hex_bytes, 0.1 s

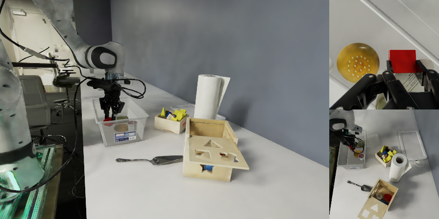R -251 305 773, -10 99 -13, -90 -4 43, 38. Camera 351, 1 31 95, 100 -4 0

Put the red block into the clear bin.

800800800800800800F0D
